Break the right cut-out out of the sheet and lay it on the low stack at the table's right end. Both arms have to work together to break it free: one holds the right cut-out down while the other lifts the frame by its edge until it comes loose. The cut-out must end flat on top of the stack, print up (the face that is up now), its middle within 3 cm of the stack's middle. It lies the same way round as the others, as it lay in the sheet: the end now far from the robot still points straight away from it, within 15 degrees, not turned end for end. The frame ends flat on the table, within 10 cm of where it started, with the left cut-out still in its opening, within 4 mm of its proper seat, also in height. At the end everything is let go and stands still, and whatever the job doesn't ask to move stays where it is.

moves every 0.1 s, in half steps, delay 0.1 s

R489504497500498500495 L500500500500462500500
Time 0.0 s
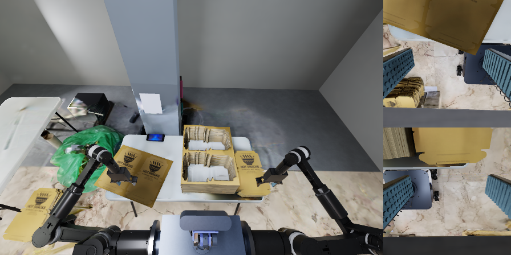C551 R627758345500600498600500500086 L409758343501600500600499503084

R480506500 L500500500499422499500
R483504500500498500500 L500500500499436499500
R483504500 L500502500499436501500
R477506500500498500500 L500502500499418501500
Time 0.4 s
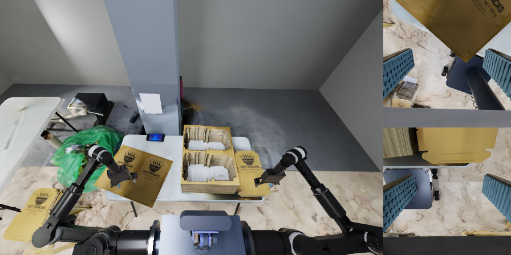C551 R624760345500600497600500501081 L409758343501600500588499547084

R483504500 L500500500499436499500
R483504500500498500495 L500500500499436499500
R477506500500496500495 L500500500499418499500
R482504501500496500495 L500500500500436500500
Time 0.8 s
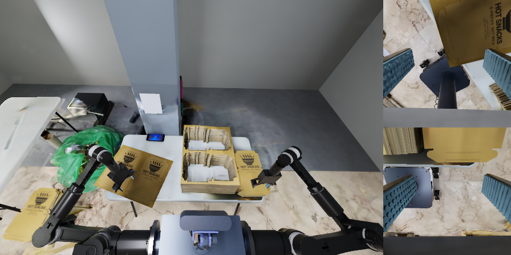C551 R619761344500600497600500504078 L409758343501600500549500587084

R483504500 L501500501500436500500
R479506498501498501500 L500502500499418499500
R483504500 L500502500499436499500
R482504501500498500495 L500500500497436500500
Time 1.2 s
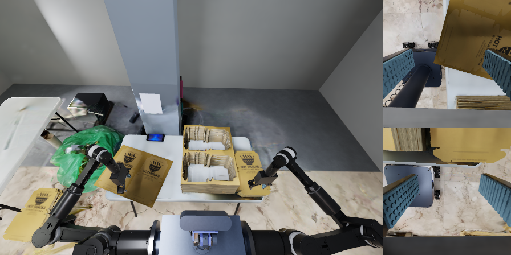C551 R615763343500600496600500507075 L409758343501600500497500600084

R477506500500498500495 L500500500497420500500
R483504500 L501502501500436500500
R483504500500498500500 L500500500500436500500
R479506501500496500500 L500500500499418499500
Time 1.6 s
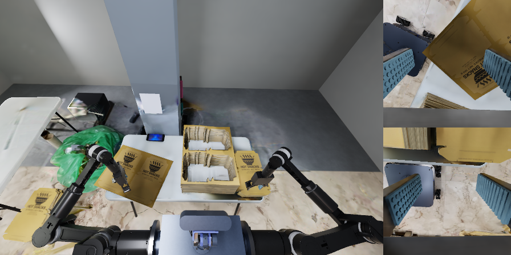C551 R610765342500600496600500509069 L409758343501600500447501585084

R482506501 L500500500499434499500
R483506500501498501494 L500500500499436499500
R479506498501498501494 L500502500499420499500
R483504500 L500502500499436501500
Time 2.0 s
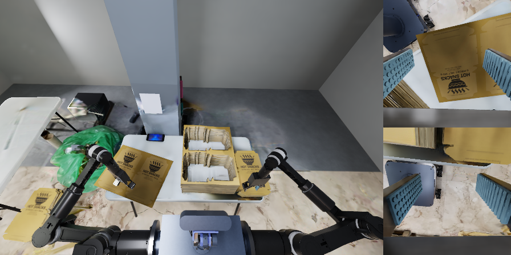C551 R605767341500600496599501512063 L409758343501600500407501536084

R482504501500498500500 L497510506496464493500
R479506501500496500500 L493518513495474483500
R482504501 L491518511495478486500
R482504501501498501496 L491518511495480486500
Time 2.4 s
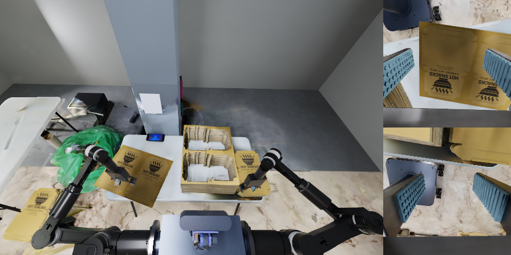C551 R601768340500600495599501514062 L408760345507600498402508516084

R479506501 L491518514495478483500
R482504501503498500500 L490516513495480486500
R482504501 L490518513495478486500
R480506500501498501500 L488520514495476483500
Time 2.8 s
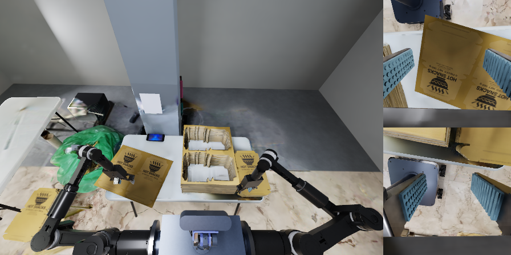C551 R596769339499600496599502516058 L407763348518598496402518502084

R482506501 L489518511496480484500
R482506501501498501494 L490518510495478486500
R479506501503496500494 L490518513493476484500
R483504503 L490518513495480486500
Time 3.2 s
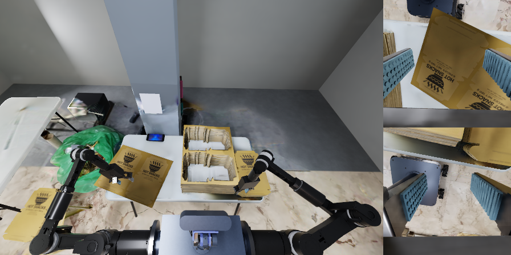C551 R590771338498600496598502519051 L404768351532595497406531484084

R483506503501498501500 L490518513496478484500
R479506501501498501500 L488520514495476483500
R482504501 L489516511495480486500
R483506503503496500495 L489516511495478486500
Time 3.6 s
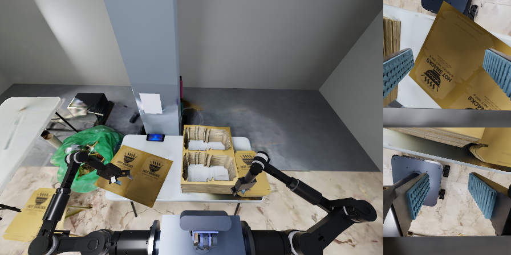C551 R587773337498600496598503521051 L403771353541591499412539472084

R479506504503496500495 L487520515495474486500
R482504504 L487518513496478487500
R482504501501498501500 L489516511495480486500
R479506501503496503500 L486518514493476484500
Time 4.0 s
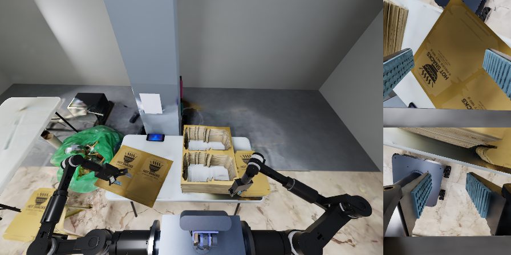C551 R582775336498600497597503525045 L401774356550587503422546457084

R482506504 L487516513495478486500
R482506504503498500495 L487516513495478486500
R479506504503498500495 L486518514493476484500
R482504504 L486516511493478487500
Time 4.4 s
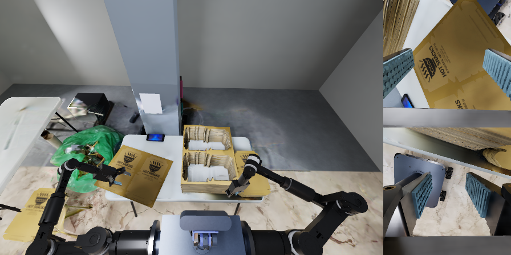C551 R577776336497600498596503527042 L398778359559581508435552444084

R482504504504498501500 L486518511495478489500
R479506504504496501500 L484518515495476486500
R482506504 L487516513495478486500
R482506504501498501495 L487516513495478486500
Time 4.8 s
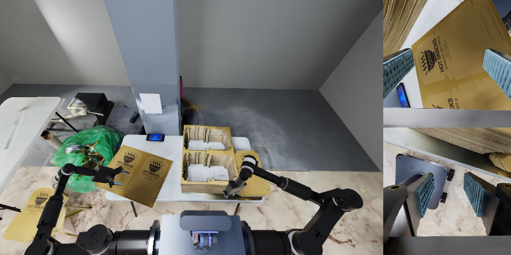C551 R573778335496600499595504530040 L396781362565575515450556433084

R479506501503496503495 L481518515493476487500
R482504504 L483516514495480489500
R482504504504498501500 L484516513495480486500
R479506504 L483518514493476484500
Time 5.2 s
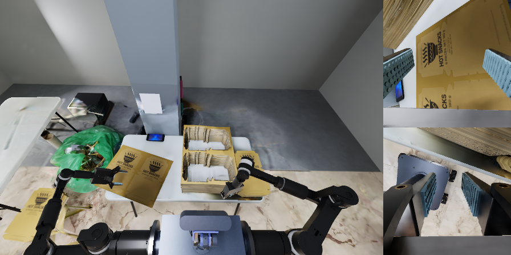C551 R568780334495600500594505532034 L393784364569569522467557425084

R480504505503498500500 L484516513495478489500
R480504503504496501495 L483516514495478489500
R479506504503498503495 L480518517492476486500
R483506505503498503500 L483516514493478487500
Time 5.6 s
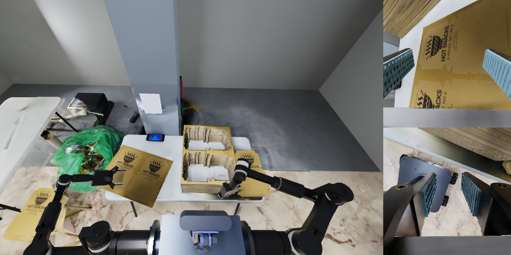C551 R563781334494600502594505535031 L390788368572563531485557419084

R482504507 L484516513493478487500
R477506505504498501500 L481518515492476486500
R480506505 L480518514495478489500
R482504504504498501495 L481518515493478487500
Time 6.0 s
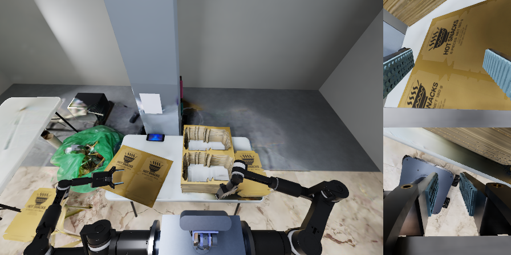C551 R559783334493600503593506537028 L387791371572557539504553415084

R480504505504496501495 L480518514492478486500
R480504505 L481518512495478486500
R480506505503498503500 L480518514495478486500
R479506507504498504500 L479518515493478487500
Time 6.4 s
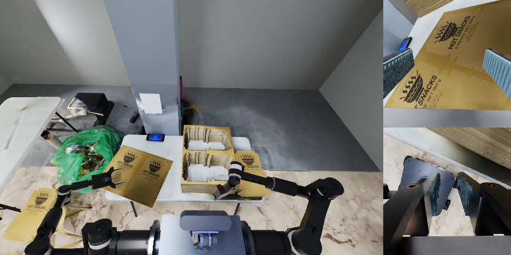C551 R554784333491600504591506540023 L384794374571551548522549415084

R480504505504498501500 L481518515493478487500
R480504505504498501495 L480518514493478487500
R480506505504498501495 L479520512493478487500
R480504505503498503500 L480518514493478487500
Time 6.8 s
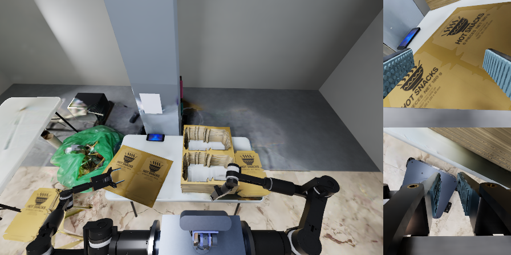C551 R550786333490599506590507543020 L381798377568547556539542418084

R479504507503498503500 L480518514495478486500
R479504507504498501500 L479520512495478486500
R480504505504496501500 L479520512493478487500
R480504505503498503494 L479520512495478486500
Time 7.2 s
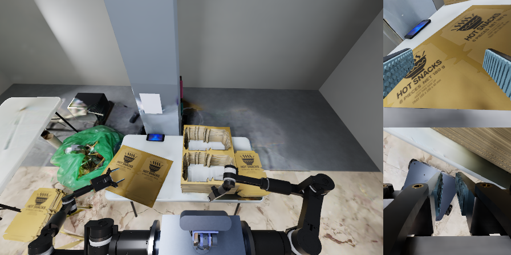C551 R545787332488599508589507545017 L377801381563543565555534424084

R479506507503498503494 L479520512495478486500
R482506507504498501500 L479520512493480487500
R482504507504498501500 L479520512495480486500
R479504507503498503500 L479520512495478486500
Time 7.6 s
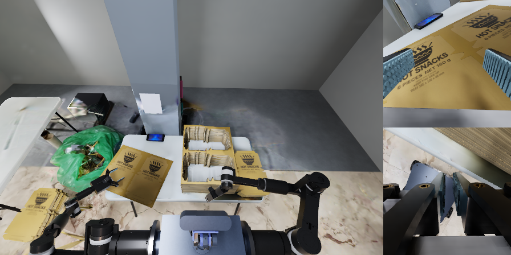C551 R540789332486599509588508548010 L374805384557539572569525432084

R479504507503498503500 L477520511495478486500
R490502507 L483512505496488490500
R490502507504500501500 L486512505496488493500
R487502507 L481516510496484490500
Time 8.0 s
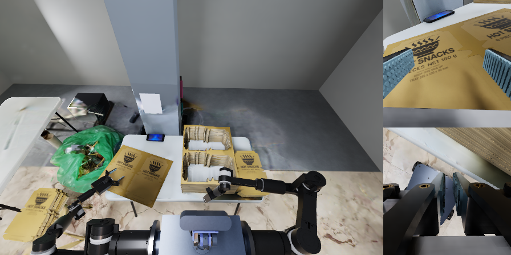C551 R536790332484598511587509549010 L371808386550536578580516442084

R486502505503498503500 L482516507495484489500
R487502507 L483514508496486490500
R494502508 L487510504497490494500
R494500508503500500496 L491510503497492494500
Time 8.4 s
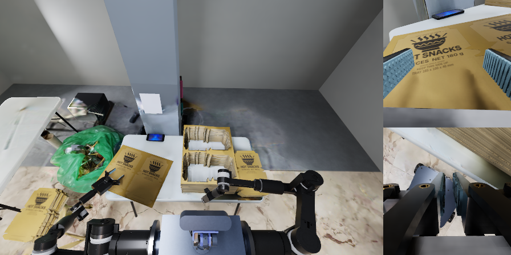C551 R533791332482598511586510551010 L369811388546535582585509448084

R491500508 L487512504497490494500
R491502508501500501500 L484512504497488494500
R493502507501500501506 L486510503499490493500
R493500507503500500506 L487510504497492494500
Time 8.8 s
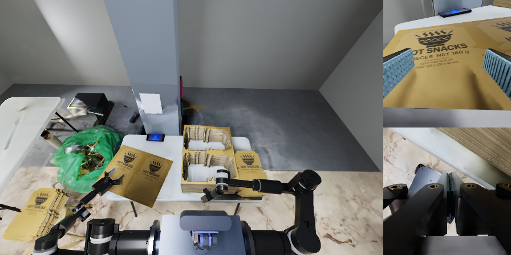C551 R531791331482598512585510552000 L367813389542534584588505454084

R494500508503500500506 L487510504497492494500
R494500508501500501505 L489508503497492494500
R497500508501500501505 L490508501497494497500
R497500508503500500496 L490508501
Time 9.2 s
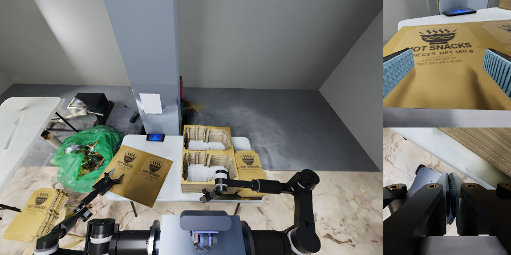C551 R530791331481597512585510552001 L366814390539533586591502458084

R497500508 L494508500
R496500507 L494508500
R497500508 L493506501
R497500508 L494506500
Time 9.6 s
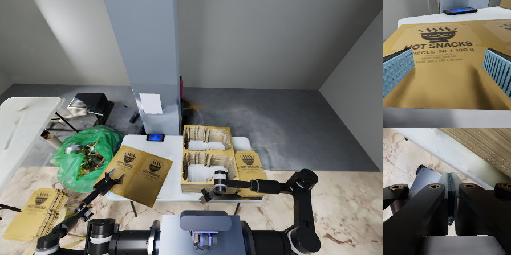C551 R528792331481597512584510553000 L366815390539533586591501458084

R497500508501500501500 L494506500
R497500508 L494506500
R497500508 L494506500
R497498508 L494506500
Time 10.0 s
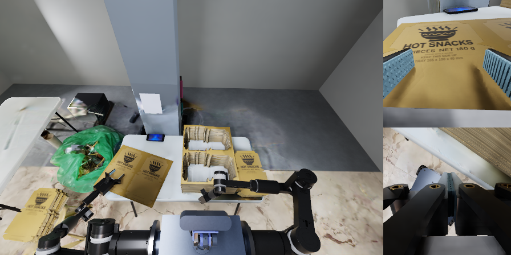C551 R527792331480597512584510554000 L366816391539533586591501458084

R498498510503500500500 L492506500
R498500510 L492506500
R498500507 L494508500
R497500506 L494508500
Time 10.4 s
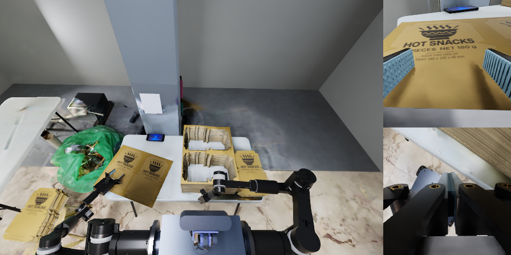C551 R527792331480597513583510554000 L366817391539534586591501458084

R497500508 L494506500
R500498508 L494504500
R503498509 L493502498
R503498509 L493502498
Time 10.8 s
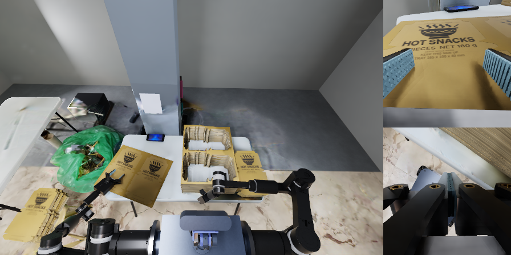C551 R526793331480597513583510554000 L366818391539534586591501458084

R501498510 L493502498
R501498510 L494502497
R503500506
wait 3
L500502500
L500504500
L500504500
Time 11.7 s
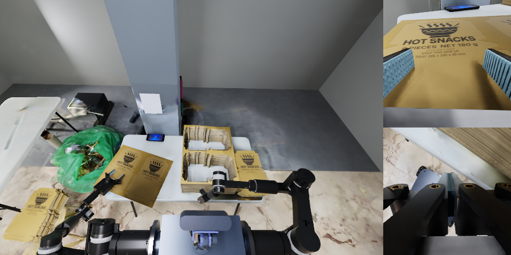C551 R526793332480597513583510554000 L365818391539534586591501459084

L500506500
L500504500
L500504500
hold
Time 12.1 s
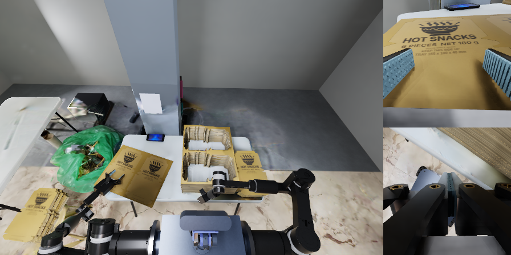C551 R526793332480597513584510554000 L365819391538534586591501459084

L500504500
L500506500
L500506500
L500504500
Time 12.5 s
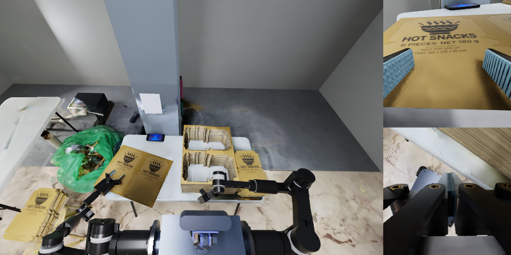C551 R526793332480597513584510554000 L365820391539534586591501459084

L500504500
hold
hold
hold
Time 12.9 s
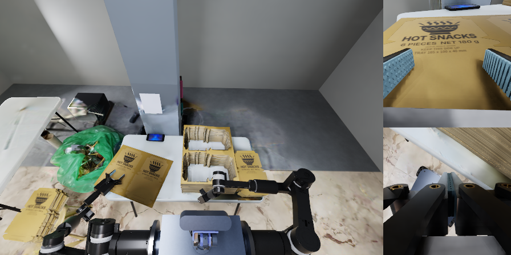C551 R526793332480597513584510554000 L365820391539533586591500459084

hold
L500504500
L500506500
L500506500
hold
hold
hold
L499504499
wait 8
R489502500503498503500 L499504499
R475506500504496504500 L499504499
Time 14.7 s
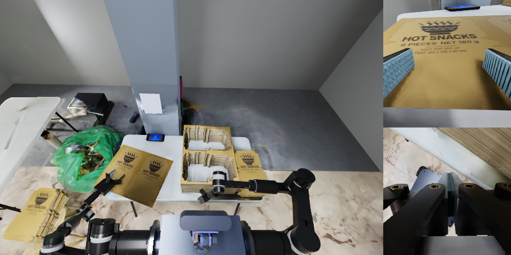C551 R526793332480597514584510554000 L365820391539533586591500459084

R472508500503494506500 L499504499
R479506498501496504500 L506504489500496500500
R484504498 L513504479500494500500
R484504498501498501500 L516506476499494501500
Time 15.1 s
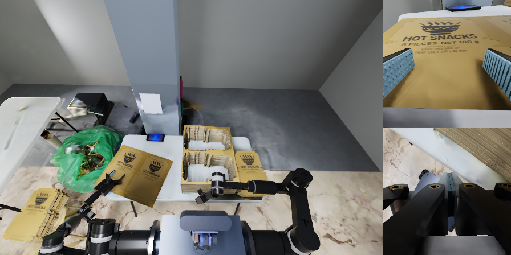C551 R521794332476596515582511557000 L366820390537532587592500461084

R484504498503496503500 L516506476499494501500
R484504498 L514504475499494501500
R487504498 L510504482
R490504498 L512504483499494501500
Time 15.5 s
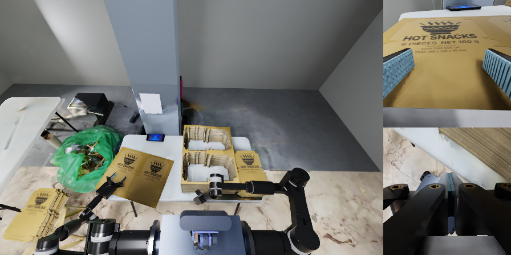C551 R517795332475595516581512558000 L369820385533532589594500465084

R490504498501498501500 L514504478499492501500
R487504498 L514504475499494501500
R487504498501498501500 L514506475500494500500
R487502498 L514506475499494501500
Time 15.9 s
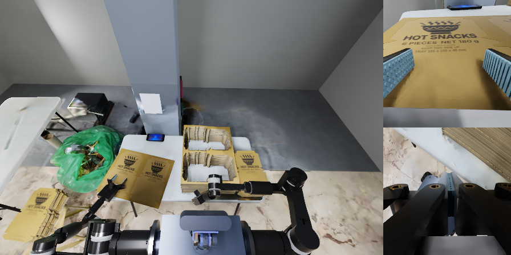C551 R515795332474595517580512559000 L372820381528532591596500471084

R487502498501498501500 L517504475499494501500
R489504500 L516504476
R489504500501498501500 L514504478499494501500
R487502498 L516506476499492501500
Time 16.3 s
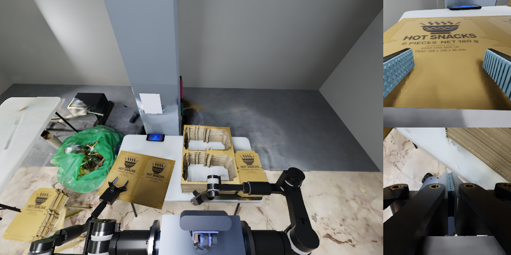C551 R513796332473595517579512560000 L375820376523532592597500475084

R490502498 L516506476499494501500
R490504498501498501500 L514506475499494501500
R487504498 L516506473499494501500
R487504498501498501500 L514506475499494501500
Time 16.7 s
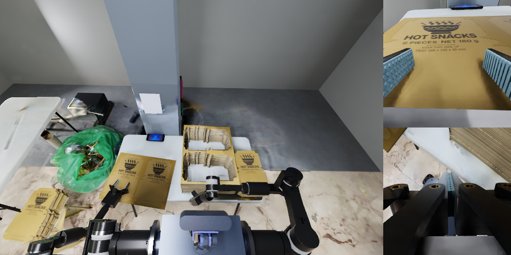C551 R511797332472594518579512561000 L378820372519532593598500480084

R489504500 L517506475499494501500
R493502498 L513506482
R493502498501498501500 L512506480499496501500
R490502498 L516506476499494501500
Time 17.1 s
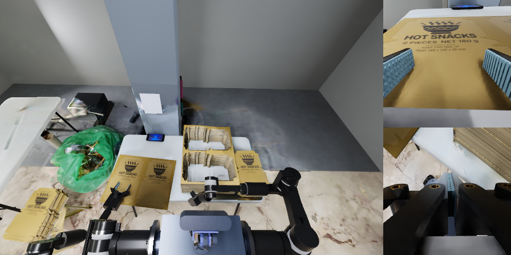C551 R509797332471594518578512562000 L381820368515532594599500484084

R489504500 L517506475499494501500
R487504498501498501500 L517506475499494501500
R487502498 L517506475499494501500
R489502500501498501500 L517506475499494501500
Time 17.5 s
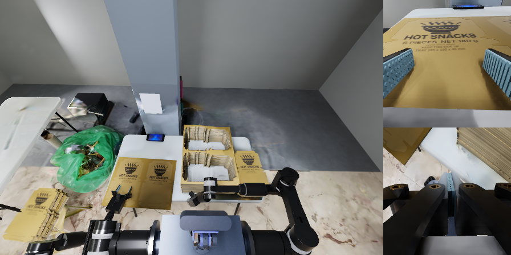C551 R506798331470594519577512562000 L385820363511532594599500489084

R490504498 L517506475499494501500
R493504498 L513506479
R490502498501498501500 L512506480499498501500
R489502500 L516506476497494500500
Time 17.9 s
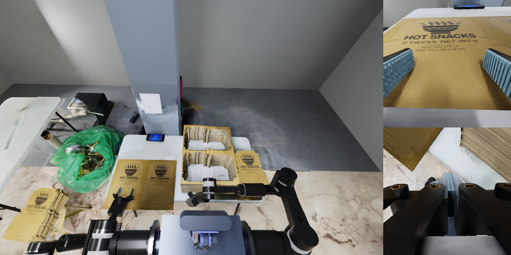C551 R504798331469593519576512563000 L387820359507531595600500493084

R490504498 L517506475497494500500
R489504497501498501500 L517506475499494501500
R487504498 L517506475499494501500
R489502500501498501500 L517506475499494501500
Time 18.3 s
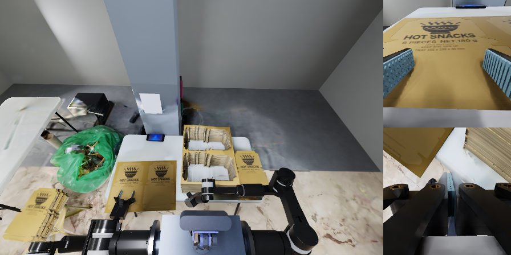C551 R502799331468593520576513564000 L391820354502531595600500498084

R489502500 L517508475497494500500
R493502498 L514506480
R500500500 L500500500500500500500
R500500500 L500500500500500500500
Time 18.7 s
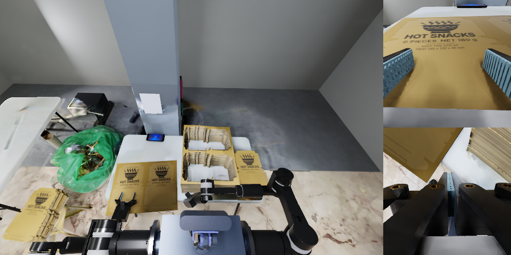C551 R500799331467592520575513565000 L393820351500532595600500500084

L506510486
L504506493
hold
hold
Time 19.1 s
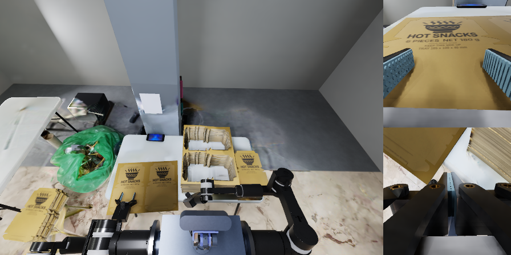C551 R500799331467592520575513565000 L393820351499532595600500501084

hold
R490504498 L504502487500498500500
R479506498501496501500 L507502476500494500500
R475508497 L509502472500494500500
R484506498 L506502480
R483504497503498503500 L502492493500498500500
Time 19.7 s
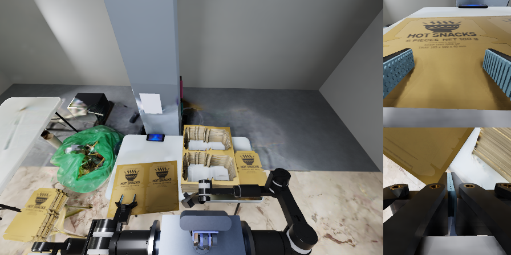C551 R497801331466592520574513566000 L394820347496531595600500504084

R476506498506496503500 L501482499503498500500
R476506498 L500480500506500500500
R479506498501496501500 L496482490506502509492
R480506500 L496482482505502514492
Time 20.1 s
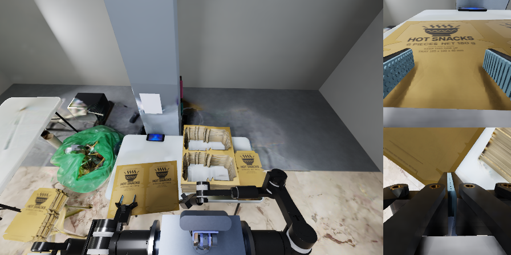C551 R492802331464591522572512568000 L395817346496529595600501504084

R483506500503498503500 L496484479505500514493
R482504498 L497484477505500514500
R487504498 L499488484504500510500
R486502500501498501500 L496494482503502511493
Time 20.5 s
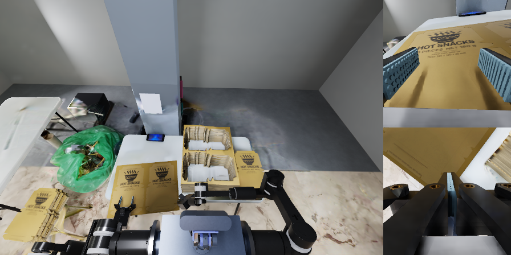C551 R488803331463590522571512569000 L394813342493525597599511504075

R482504501503496503500 L495496474503502517493
R479506501 L496496473504502518494
R480506500501498501500 L497496477503500514500
R480504500504498501500 L497496477503500514493
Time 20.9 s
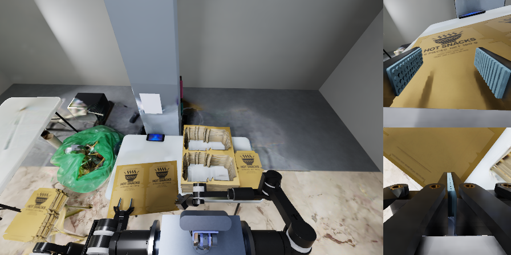C551 R485804331461589523570512571000 L393812337491522597597523504067

R480504500504498501500 L495496474504502518493
R479504498503496503500 L495496472503502520494
R483504500 L497498477501500516500
R483506503503498503500 L496496479503500514492
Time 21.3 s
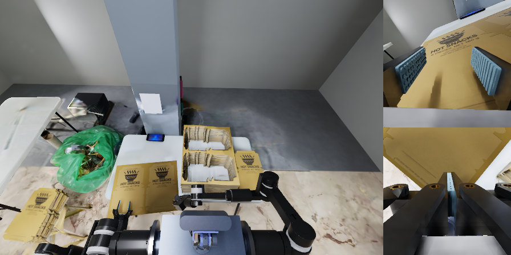C551 R480805331459588524568511572000 L392811331489518598593536504059

R479506501 L498494475503502517493
R479506501504498501500 L496496473501502518494
R482504501 L497496477503502514500
R482504501503496503500 L497494477503500514493
